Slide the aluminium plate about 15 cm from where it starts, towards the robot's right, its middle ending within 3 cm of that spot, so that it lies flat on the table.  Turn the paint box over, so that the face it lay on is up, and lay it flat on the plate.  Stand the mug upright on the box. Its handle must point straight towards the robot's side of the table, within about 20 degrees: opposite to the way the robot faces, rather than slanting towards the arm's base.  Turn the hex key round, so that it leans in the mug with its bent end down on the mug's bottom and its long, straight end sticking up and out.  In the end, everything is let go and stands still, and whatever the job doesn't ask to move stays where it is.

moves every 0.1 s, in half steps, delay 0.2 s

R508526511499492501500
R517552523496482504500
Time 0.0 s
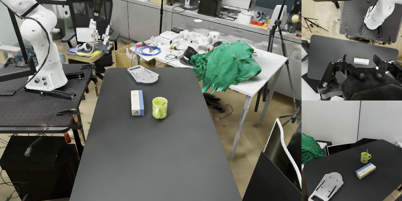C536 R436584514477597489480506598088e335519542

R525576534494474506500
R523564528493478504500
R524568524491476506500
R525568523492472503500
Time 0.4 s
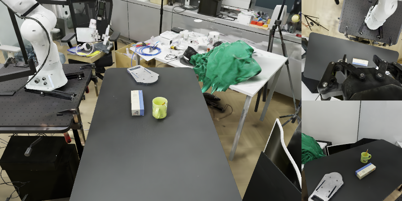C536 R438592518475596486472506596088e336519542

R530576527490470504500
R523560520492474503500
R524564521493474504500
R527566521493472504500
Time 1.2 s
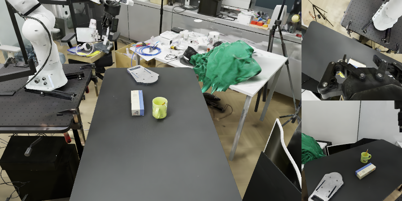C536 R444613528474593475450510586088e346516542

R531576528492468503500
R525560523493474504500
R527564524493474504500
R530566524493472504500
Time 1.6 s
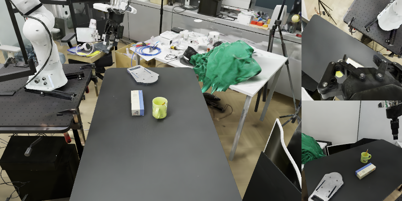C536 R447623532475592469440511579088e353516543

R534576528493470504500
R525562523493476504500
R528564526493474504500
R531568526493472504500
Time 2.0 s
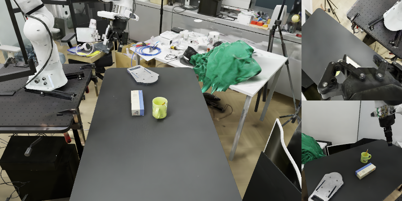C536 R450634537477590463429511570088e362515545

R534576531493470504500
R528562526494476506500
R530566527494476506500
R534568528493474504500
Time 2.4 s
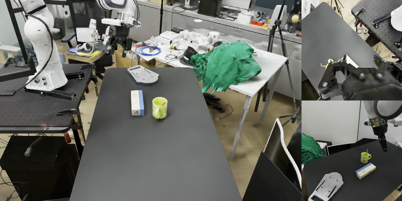C536 R453643541479588458422511561088e370516547

R541574533493470504500
R537560528494478503500
R538564530493478504500
R541568533492476503500
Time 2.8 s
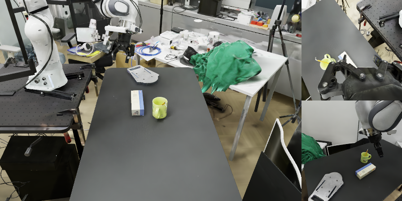C536 R455654545482587453414509550088e380518550

R545576537492474503500
R538562533493480501500
R539566534493480501500
R544570536493478501500
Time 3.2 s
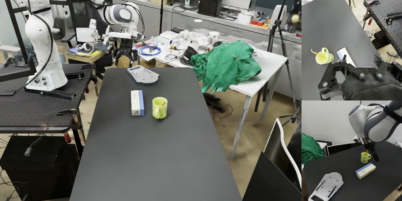C536 R459665550486584448408507537088e391522553

R545578540493476501500
R538564533493482501500
R539570534493480501500
R542574537492478500500
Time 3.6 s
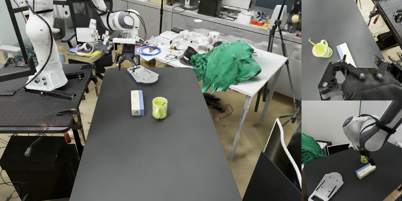C536 R462675554489582444404505526088e401528557

R546582541492474500500
R538566536494482500500
R539570537494480500500
R542574537494478500500
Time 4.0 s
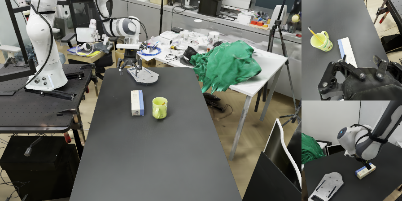C536 R465684558494581441401503515088e408534561

R545578540494476500500
R539566534494482500500
R537562531494484500500
R538554527496484499500
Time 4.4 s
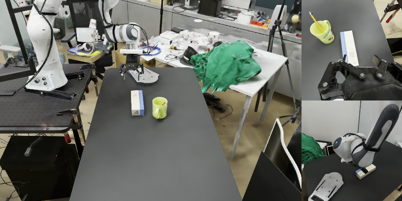C536 R469694563498579439400501504088e415541565

R537546523494486497500
R534538520496486499500
R530532516497488497500
R527526513497490497500
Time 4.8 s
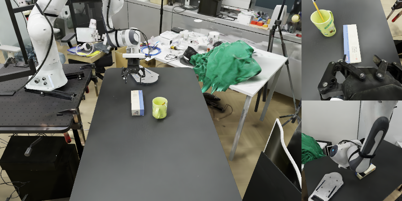C536 R471701566501578437400499497088e420548569

R525522511497492497500
R525518511497492497500
R525518511497492497500
R524518510497492497500
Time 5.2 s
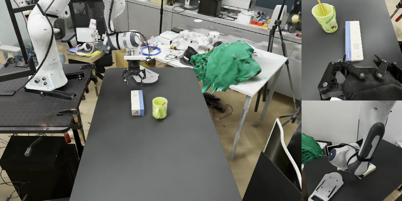C536 R472705568503577437400498493088e422551571

R523512506497492497500
R521508504497494497500
R518504501
R518500501
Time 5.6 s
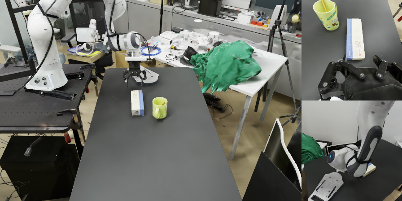C536 R473707569504577436400498491088e423553572

R517498500
R517498500
R513498501
R508500503
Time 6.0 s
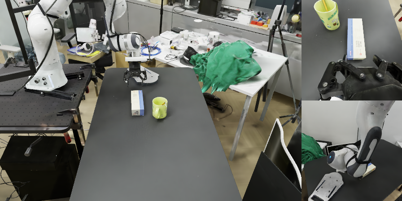C536 R475707569506577436400499490088e423554572

R504502501
hold
hold
hold
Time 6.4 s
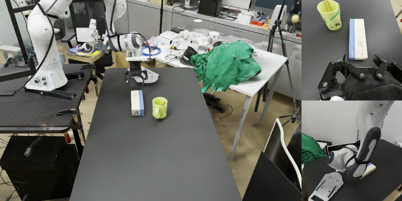C536 R476707569506576436401499489088e423554573

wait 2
R500502483
R503504466
R503508452
R500514446
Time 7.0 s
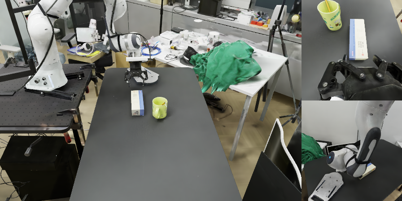C536 R477707567507576435401500489088e423555572

R495520449
R492526455
R492530463
R490532470
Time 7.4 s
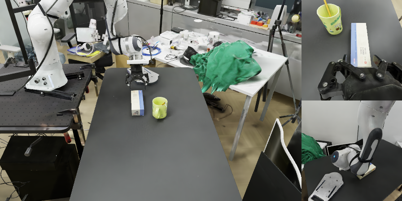C536 R478709560507575435401500489088e425556571

R490532476
R492532477
R494532477504504499500
R497532477504506499500
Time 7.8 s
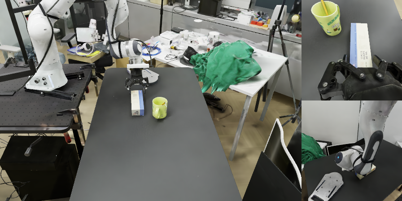C536 R477713555507576435401498488088e426558570

R502532479503506497500
R503532480503504497500
R507528487504504496500
R510522493504504496500
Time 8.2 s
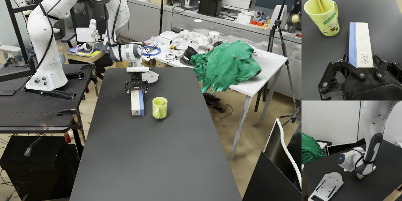C536 R477718551506576435401498489088e428561569

R508514497504504496500
R506510500
R501502507
R497494511
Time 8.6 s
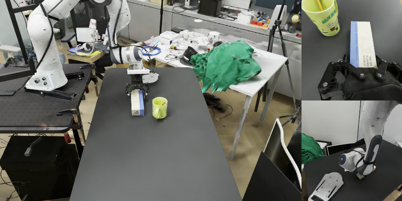C536 R478719550506576435401499489088e429562569

R497494511504504499460
R496496510504504499460
R494496508504504499460
R494496506503504500460
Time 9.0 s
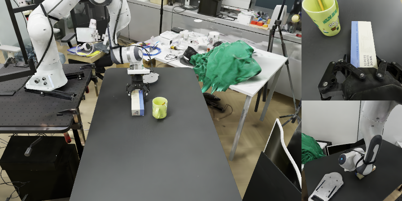C536 R479719551507576435401499488076e429563569

R491498506503504500460
R491498506503504500460
R491498506503504500460
R492498503
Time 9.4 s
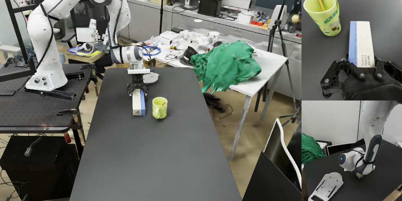C536 R479719551507576435401499488073e429562569

R493498501
R493498501
R493498501
R490466499503502500490
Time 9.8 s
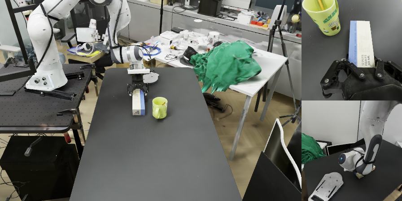C536 R479719552506577436401500490072e429562568

R486434497504500501490
R500388497516498501490
R516352496524496502490
R525328494533494504490
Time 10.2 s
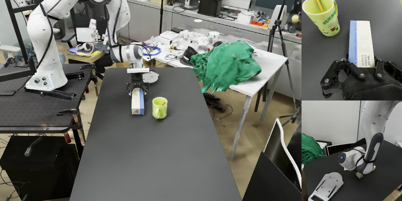C536 R479712552506579439400501491072e425554564

R528320492534492506490
R528320492538488507490
R528328494542486509490
R530338499545486509490
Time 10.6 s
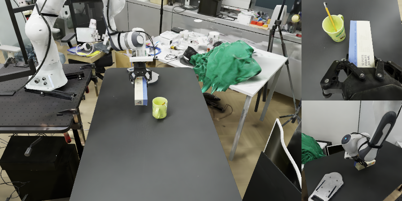C536 R486688552505589454400501490072e414538554

R535346499547484507490
R541378502551484506490
R547408504552484507490
R551436503554482506490
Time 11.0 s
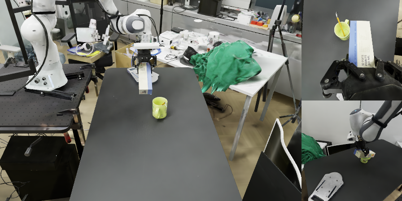C536 R491667552503597475401500488072e403528546

R561454505555482507490
R568462506554482509490
R571464509555482510490
R575470513557482512490
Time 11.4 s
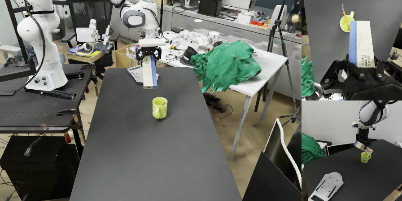C536 R497657552500600505401501483072e400526539

R578476516558484513490
R582500515559484512490
R585520515559484512490
R582552515559484512490
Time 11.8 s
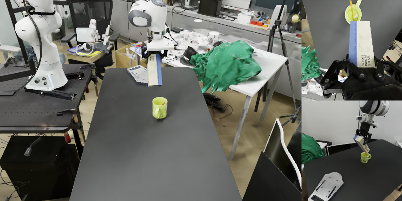C536 R504653552494596528402500480072e405531533

R581574513557484512490
R571574512548486509490
R566580513544488507490
R561576513540490506490
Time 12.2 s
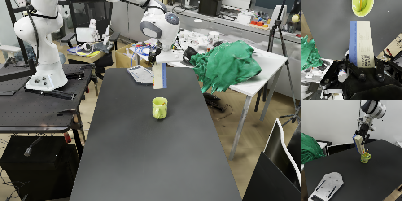C536 R511660553486586549403499476072e416543524

R557570512537490503490
R551558509531492503490
R544550507527492502490
R538540504524492502490
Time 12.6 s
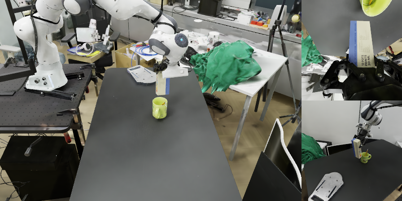C536 R516671554482577561404498473072e425558517

R533534504521492499490
R530528504518492499490
R524526504517494497490
R521524504516494499490
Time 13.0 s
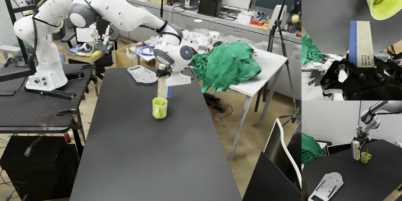C536 R520676554480572567404499472072e429568515

R518522504516494499490
R518522504514492497490
R517520503513494499490
R514516503511494497490
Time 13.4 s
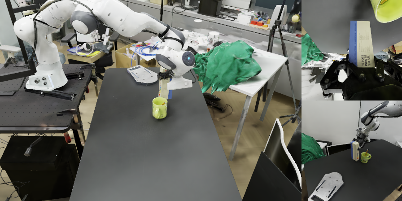C536 R521679554479569570404499472072e431573514

R511512503508494497490
R508508506507494496490
R507506504506494497490
R506506506506494497490
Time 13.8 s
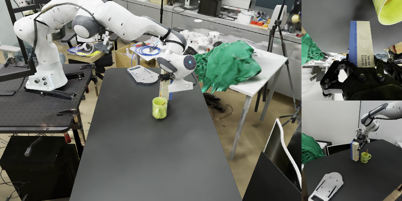C536 R522680554479567571404499472072e432577514

R506508503504494499490
R504508501
R503508500
R501504499
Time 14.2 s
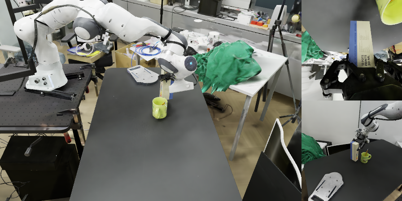C536 R523680555478565572405501470072e433579514

hold
R500498497
R497498497
R497498497
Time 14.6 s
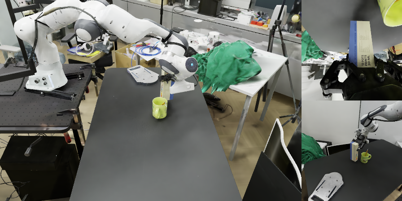C536 R523681555477565572405501469072e433581515

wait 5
R501514501
R507530504
R507540504
R510548504501500499490
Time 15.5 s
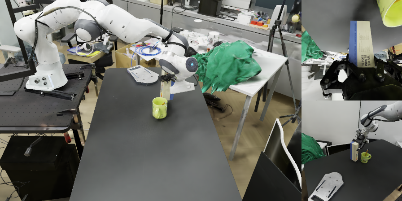C536 R523682554477566572405501469072e434581515

R510548501
R511544500
R513532499
R514522497
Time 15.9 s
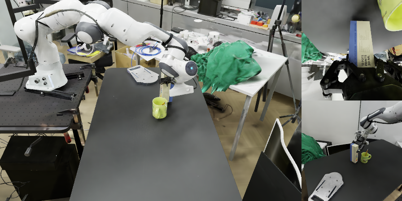C536 R522688555476565573405500469072e434585515

R511514497500502497515
R507510496499502496515
R499486493499500496515
R492462489500500497510
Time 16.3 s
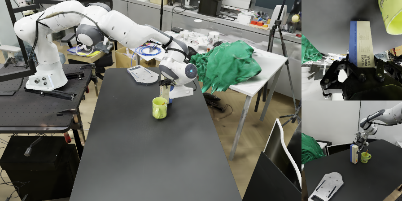C536 R522689555476564573405500469082e434585515

R486440483
R476424482
R473404484
R472392491
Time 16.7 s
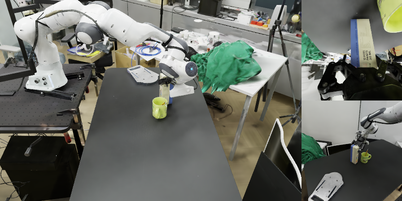C536 R523683553477565573405501469088e433582514

R480388508499496499500
R487388524497492497500
R477432551493484493496
R463478571492476489500
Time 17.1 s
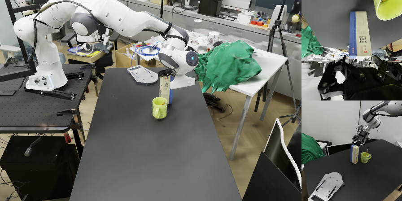C536 R522667552477565573406504467088e431572514

R454512568492474489500
R450538569487470484500
R450546566486468480500
R457542556487470479500
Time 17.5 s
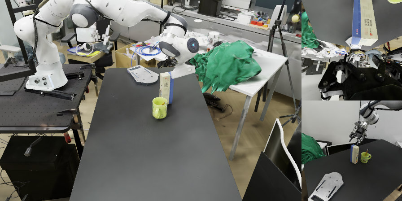C536 R518663565471567569411508455083e430566518

R456538558486468477493
R454536559487466476493
R459532552486468477494
R456532558486466477500
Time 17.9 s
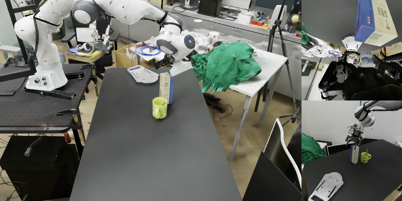C536 R513668574467570563419513443076e430563522

R457534562486466474500
R462530555487468476500
R459532558487466476492
R457532562487464473492
